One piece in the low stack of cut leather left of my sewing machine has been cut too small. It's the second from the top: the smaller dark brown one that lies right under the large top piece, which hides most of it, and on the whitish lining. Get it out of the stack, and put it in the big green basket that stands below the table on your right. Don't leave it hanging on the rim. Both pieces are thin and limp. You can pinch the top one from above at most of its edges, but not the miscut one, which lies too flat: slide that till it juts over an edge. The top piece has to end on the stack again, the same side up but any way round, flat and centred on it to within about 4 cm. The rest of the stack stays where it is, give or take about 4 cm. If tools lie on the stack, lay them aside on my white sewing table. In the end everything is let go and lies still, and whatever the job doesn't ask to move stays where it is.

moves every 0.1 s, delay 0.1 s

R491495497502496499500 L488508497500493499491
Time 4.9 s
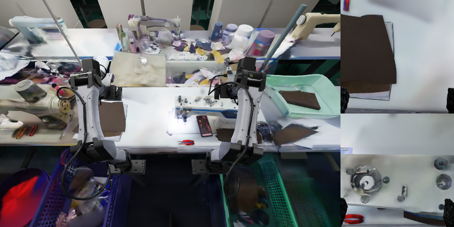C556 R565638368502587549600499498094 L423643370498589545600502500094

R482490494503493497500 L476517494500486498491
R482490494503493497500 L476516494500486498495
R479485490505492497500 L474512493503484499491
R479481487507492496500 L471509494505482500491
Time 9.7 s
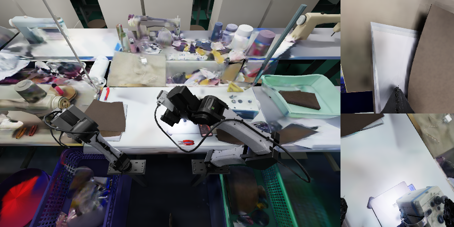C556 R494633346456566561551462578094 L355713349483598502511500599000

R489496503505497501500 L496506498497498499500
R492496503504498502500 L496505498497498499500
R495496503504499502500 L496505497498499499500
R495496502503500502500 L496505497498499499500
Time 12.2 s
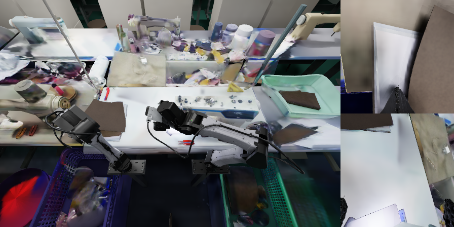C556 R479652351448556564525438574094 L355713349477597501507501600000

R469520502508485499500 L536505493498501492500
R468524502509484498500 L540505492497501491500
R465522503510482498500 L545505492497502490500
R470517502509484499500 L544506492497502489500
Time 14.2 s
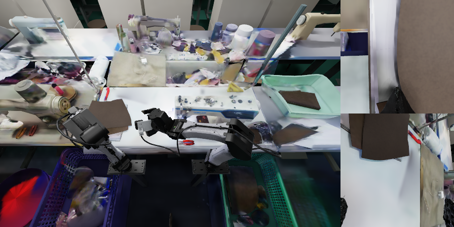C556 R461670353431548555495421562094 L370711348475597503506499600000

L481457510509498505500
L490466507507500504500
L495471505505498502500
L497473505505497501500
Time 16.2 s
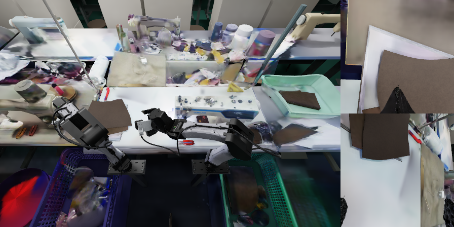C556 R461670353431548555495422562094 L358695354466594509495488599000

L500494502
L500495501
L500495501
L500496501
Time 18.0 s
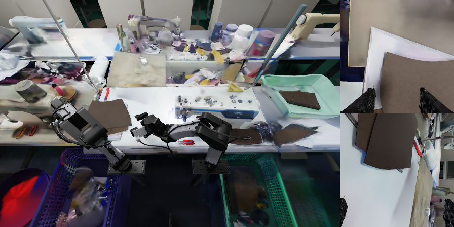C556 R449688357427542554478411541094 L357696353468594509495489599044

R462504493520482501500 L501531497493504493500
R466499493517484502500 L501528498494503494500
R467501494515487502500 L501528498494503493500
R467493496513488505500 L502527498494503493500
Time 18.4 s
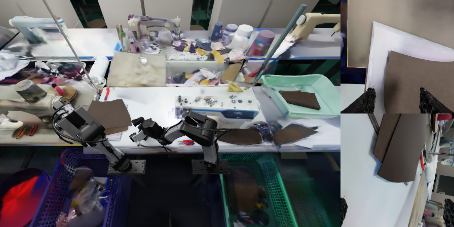C556 R444698357424541550469409528094 L358701352473596506495493600044

R465494497512489506500 L502529497494503493500
R472493495509491505500 L502524497495503494500
R477493495507493504500 L502521497495503495500
R478491495505494505500 L502521497495502495500
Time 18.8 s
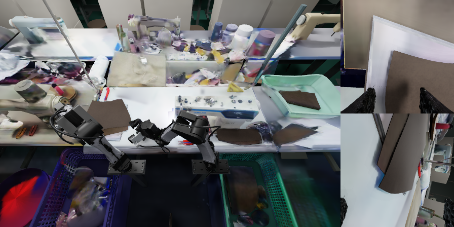C556 R439702358421537548468407519094 L358706352477597503496496600044

R478493496505495505500 L503522497495502495500
R480497495504495504500 L502521497495502495500
R482497494503495503500 L502519498496502495500
R483500494503495502500 L502519498496502495500
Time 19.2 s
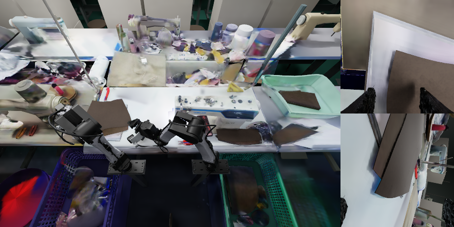C556 R437703359419534549471406517094 L358708351479598501496498600044

R484503493502495501500 L502519498496502496500
R484506493502495500500 L502519498496502496500
R486507492501495499500 L502517498496502496500
R488507491501495499500 L502516498497502496500
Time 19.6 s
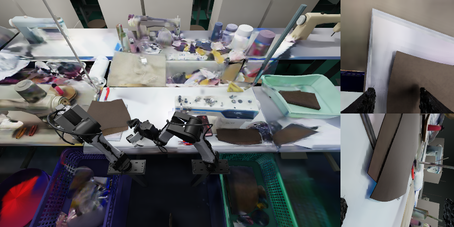C556 R435703360418531549474405515094 L358710351480598500496499600044

R490507491500495498500 L501515498497502497500
R491507490500495497500 L501513499497502497500
R491507490500495497500 L501513498497502497500
R491507490500495497500 L501513498497502497500
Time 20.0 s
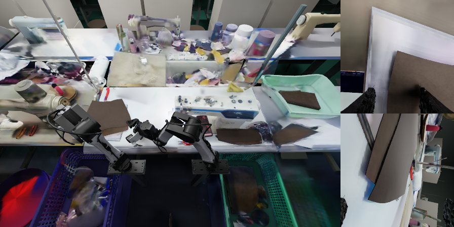C556 R434703360418529549474404515094 L359711351481598500496500600044

R492507491500496497500 L501511498498502498500
R495507492499497497500 L500507499
R498507494499498497500 L501506499
R500507497499499497500 L502506498
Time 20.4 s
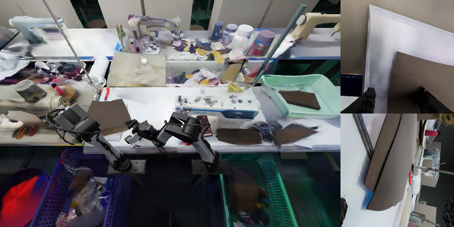C556 R432703358417529547474404513094 L359712351482598499497501600044

R501507498 L502506498
R501507498 L502505498
R502507498 L502505498
R502506499 L502505498
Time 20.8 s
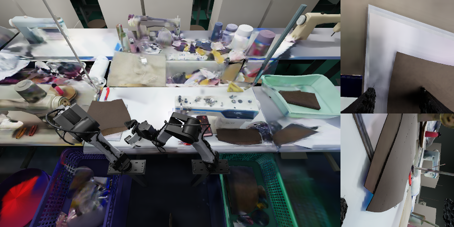C556 R432703358416529546473404513094 L359712351483598499498501600044

R502506498 L502504498
R502506499 L502504498
R502506499 L502504498
R502506499 L502504498
R502505499 L502504498
R501504499 L502504498
R501505499 L502504498
R501504499 L502504498
R501504499 L502504498
R501504499 L502504498
R501504499 L502504498
R501504499 L502504498
R501504499 L502504498
R501504499 L502504498
R501504499 L502504498
R501504499 L502504498499500499460
R501504499 L502504498499500499460
R501504499 L503505493496499499477
R501504499 L505506496497499498492
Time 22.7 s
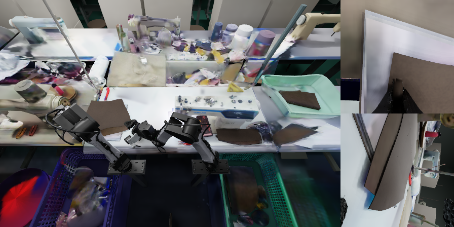C556 R432703358416529546473404513094 L358712352482598500499500600009

R501504499 L505504496498499498492
R501504499 L505504496498499499492
R501504499 L504481500505499499492
R501504499 L504458504512499499492
R501504499 L504436509519499499492
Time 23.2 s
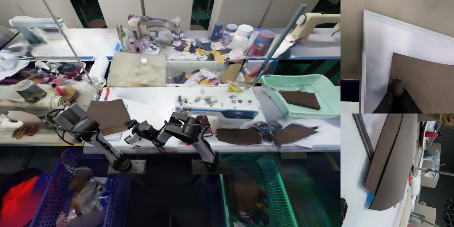C556 R432703358416529546473404513094 L358712352483598500499499600009

R501504499 L503416514524499500492
R501504499 L501425516520500503492
R501504499 L503423522522501504492
R501504499 L507425524524501502492
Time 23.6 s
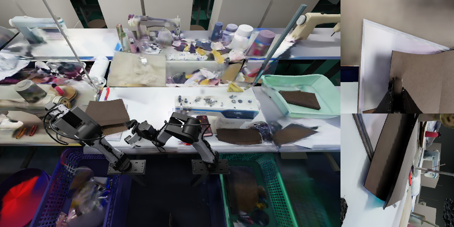C556 R432703358416529546473404513094 L356698354483597516496483598008

R501504499 L507418530528501501492
R501504499 L506429524523500502492
R501503499 L507426527525500503492
R501504499 L509428532526500502492
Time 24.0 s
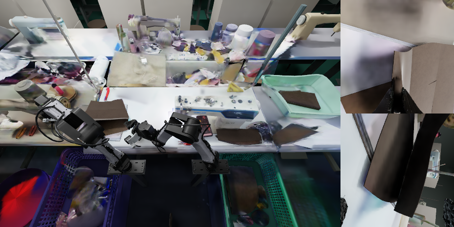C556 R432703358416529546473404513094 L356684362483593534497465594008

R501504499 L507422540530500502492
R501504499 L507431533525500503492
R501504499 L507444522519500504492
R501504499 L508455514514501505492
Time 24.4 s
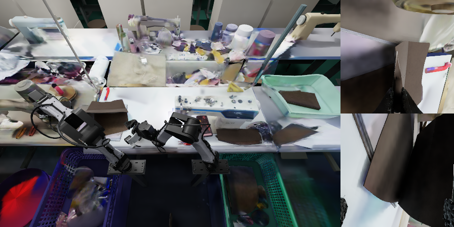C556 R432703358416529546473404513094 L356674369485586548494451587008

R501504499 L507458511512501506492
R501504499 L506459510511501507492
R501504499 L506459510511501508492
R501504499 L504462509509502508492
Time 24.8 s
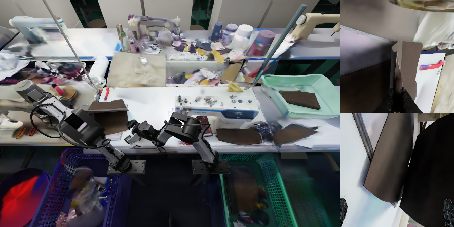C556 R432703358416529546473404513094 L357672370486585551493447585008

R501504499 L502471506507501506492
R501504499 L499484503504500504492
R501504499 L499497500
R501504499 L499503499
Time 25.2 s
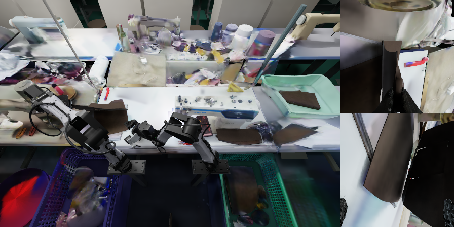C556 R432703358416529546473404513094 L358662372481579558497440580008

R501504499 L499504499
R501504499 L499504499
R501504499 L500504499
R501504499 L500504499
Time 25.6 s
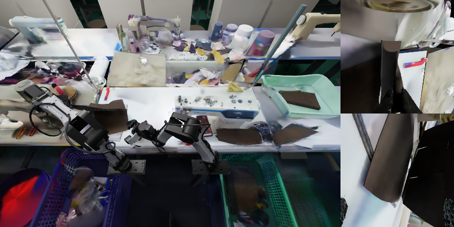C556 R432703358416529546473404513094 L357662372481579558497440580008

R501504499 L500504499
R501504499 L500504499
R501504499 L500504498
R501504499 L500504498
R497504502 L500504499
R492504505 L500503499
R488504507 L500503499
R487503509 L500502499
R489504511 L500502499
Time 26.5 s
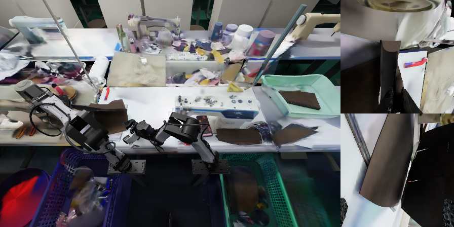C556 R428703358416530545473405513094 L357663372481579558497440580008

R489504512
R489504514
R490504515
R491504515
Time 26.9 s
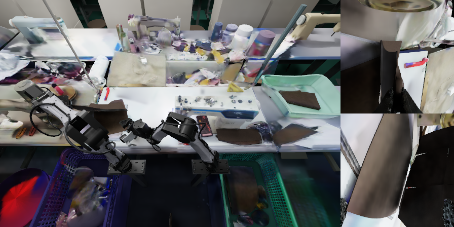C556 R423703360416530544473405513093 L357663372481579558497440580008

R491504516
R496504515
R500504513
R504504512500503500460
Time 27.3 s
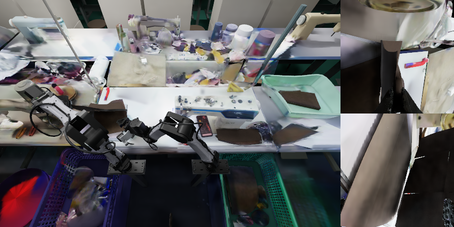C556 R419703361415531544472405513093 L357663372481579558497441580008

R505504511500503500460
R503498512502503502460
R501487513503503505460
R499483511503503506460
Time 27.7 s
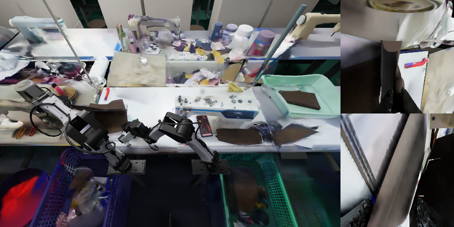C556 R421710361418538542465408516035 L357663372481579558497441580008

R497475511505502508475
R496472511505502509491
R499481508504502505494
R501490504
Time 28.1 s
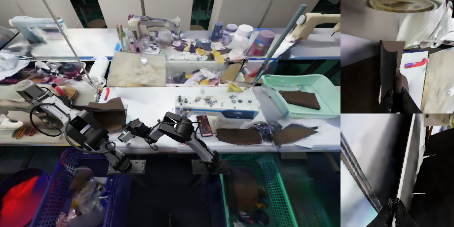C556 R420707362416532544471405514005 L357663372480579558497441580008

R501495503
R502498501
R502501501
R505479496500501499498
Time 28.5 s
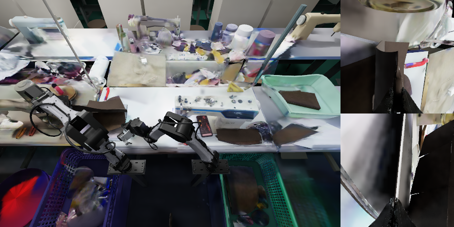C556 R420704363415529544474404513003 L357663372480579558497441580008

R508456491501501501498
R513435488502502502499
R515427486503502504499
R517417488504504509499
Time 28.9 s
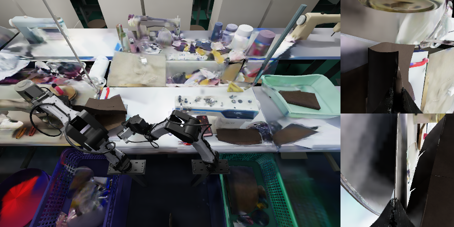C556 R423694362417533545470406514002 L357663372480579558497441580008

R518413488504505512499
R523414489503507514500
R526412492503508516500
R531413494502509517500
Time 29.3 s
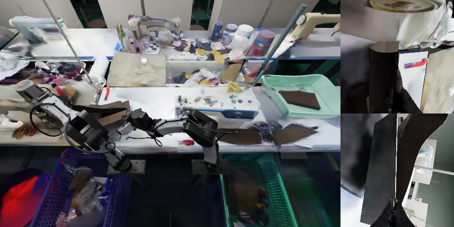C556 R430672360418529550474404513001 L357663372480579558496441580008

R533416495501510517500
R535418496500510517500
R537420497500510517500
R540420498500512516500
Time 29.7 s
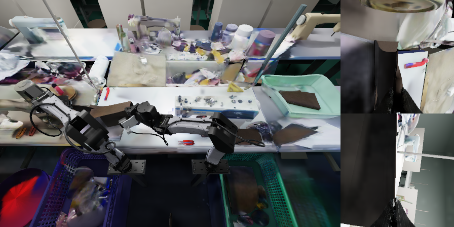C556 R441650359421522557483402513001 L357663372480579558496441580008

R542417500501514515500
R528431501501511514500
R531428502502513514500
R537427502502516513500
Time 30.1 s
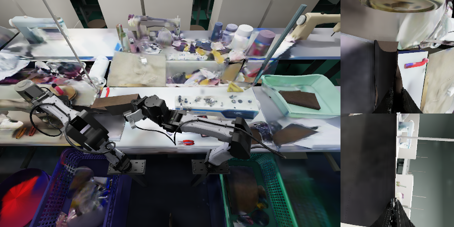C556 R453635358427519565487402514001 L357663372480579558496441580008

R548421501502519512500
R537429499503514514500
R541428498503515514500
R543433499502516512500
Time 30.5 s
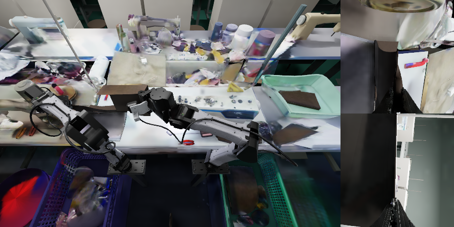C556 R465620359437518576489402514001 L357663372480579558497441580008

R549428500502518511500
R539438498503514513500
R543437497503515514500
R547437498503516512500
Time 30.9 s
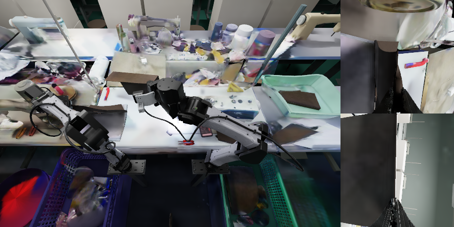C556 R477606360449517584491401514001 L357663372480579558497441580008

R535446498502513512500
R521460498503509512500
R506481500501505510500
R499488500501502509500
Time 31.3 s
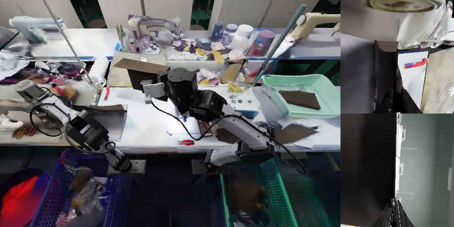C556 R487594360458514590494401513001 L357663372480579558497441580008

R497484499502501511500
R496481499502501513500
R496481499503501512500
R496482500503501511500
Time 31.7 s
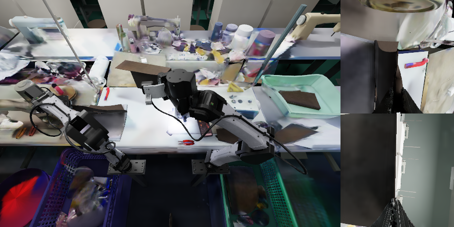C556 R488595359459516590494401515001 L357663372480579558497441580008

R497482501503501510500
R498485501503500508500
R498487501502500506500
R499490500502500504500
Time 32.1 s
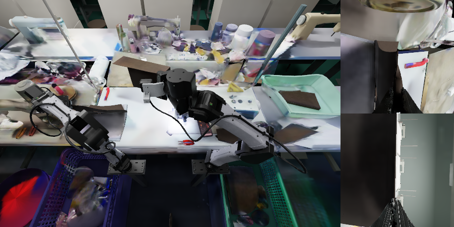C556 R487593359459512590500401513001 L357663372480579558497441580008

R500494500
hold
hold
hold
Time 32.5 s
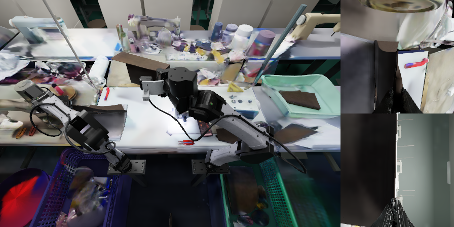C556 R487590360459509591504401512001 L357663372480579558497441580008

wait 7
R514496504500505499500
R528491508500510499500
R541486511501515499500
R537487510500513499500
R541488511500515498500
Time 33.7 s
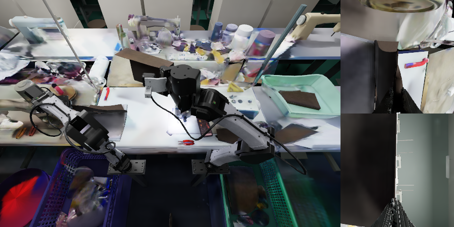C556 R492588361465508593505401511001 L357663372480579558497441580008

R545488511500516497500
R550487513500519497500
R540491510499515497500
R540493508499515496500
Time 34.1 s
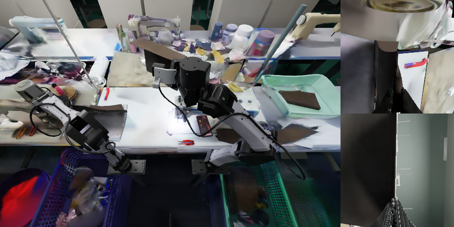C556 R503582365479506598508401508001 L357663372480579558497441580008

R541495509498516495500
R546495510498519495500
R535498507498514495500
R535500504498514496500
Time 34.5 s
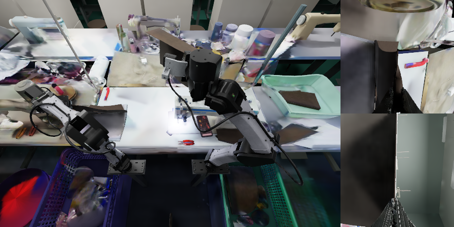C556 R515577367494505600509401506001 L357663372480579558497441580008

R539501502497516496500
R547498501498518496500
R552497496498520498500
R552501493498520499500
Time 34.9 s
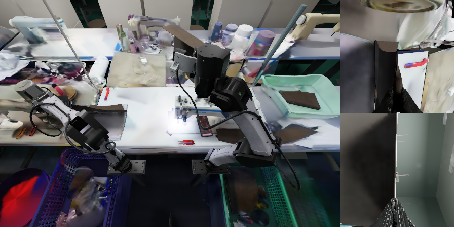C556 R526576368509505599509400505001 L357663372480579558497441580008

R554502489497520500500
R556502484498520502500
R557501480498520503500
R557503478499520503500
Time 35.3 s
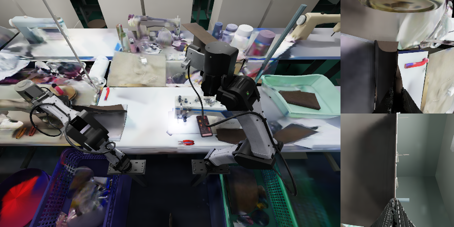C556 R540575366527507596510401504001 L357663372480579558497441580008

R544504482498515501500
R542506482498515501500
R542507482498516501500
R548507480498518502500
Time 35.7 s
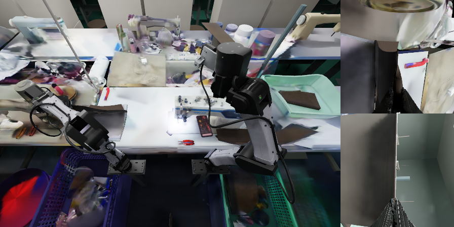C556 R553575362541507591513401502001 L357663372480579558497441580008

R539506482498514501500
R539505480498514502500
R541505479498514502500
R546505478498517502500
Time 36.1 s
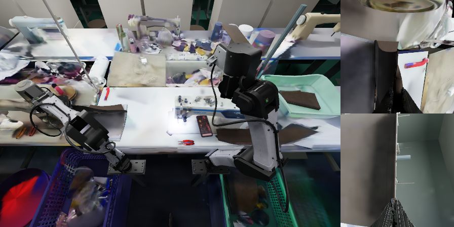C556 R565575358556508582515401500001 L357663372480579558497441580008

R533506484498511502500
R529506485498508503500
R530507487497508503500
R537508485497511503500
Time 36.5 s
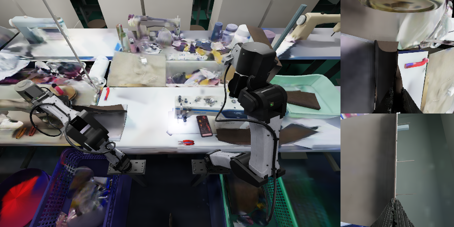C556 R579575352571509570517401496001 L357663372480579558497441580008

R524507489497505502500
R522507490497504503500
R525507490497505503500
R534508487497510503500
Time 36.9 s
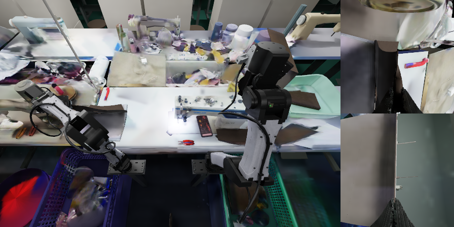C556 R591576346581511558518402493001 L357663372480579558497441580008

R533510487497510503500
R531511489498509504500
R527512493498508504500
R528515493500509504500
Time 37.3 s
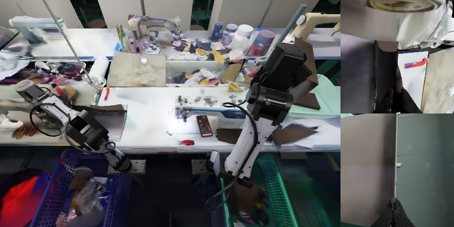C556 R603577337591514540519402490001 L357663372480579558497441580008

R529516490502511505500
R526515492503510504500
R524514488507511504500
R525516484510513504500
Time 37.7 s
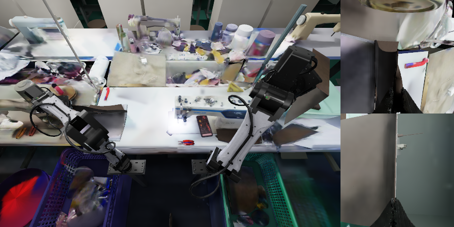C556 R612582332595518525522403489001 L357663372480579558497441580008

R520513484510511504500
R517513480512512503500
R516514477513514503500
R514514480511512502500
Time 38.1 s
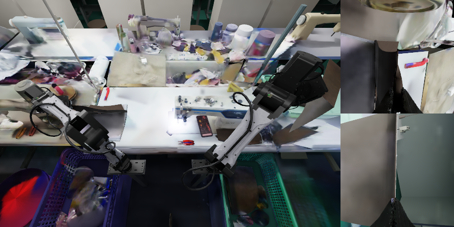C556 R619587325597522510523405480001 L357663372481579558497441580008

R514516478512513503500
R514519474513515502500
R510515477511513502500
R510518476512514502500
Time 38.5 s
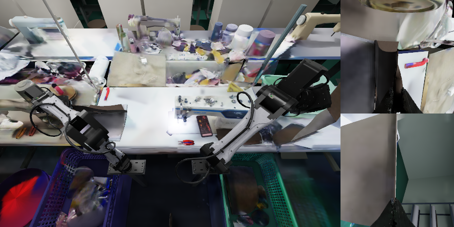C556 R624593317596526495523408469001 L357663372481579558497441580008

R511519473512516502500
R510519475511515502500
R511521475511516502500
R512523472511518502500
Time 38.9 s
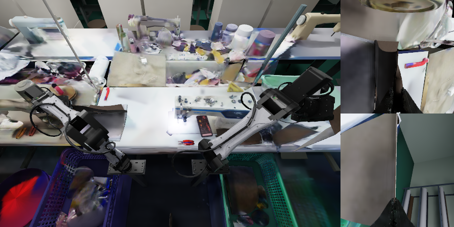C556 R627599309594530483521411459001 L357663372481579558497441580008

R511521474510516502500
R511524473510518502500
R513527471510520503500
R512525475508518503500
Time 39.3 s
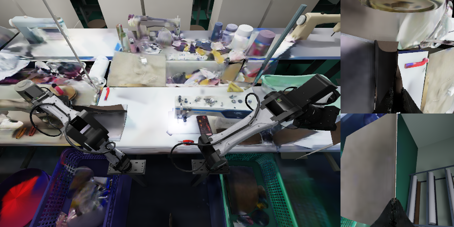C556 R630604302589534471516416448001 L357663372481579558497441580008

R513530474508520504500
R511533472509521504500
R508529475508519503500
R508533474508520503500
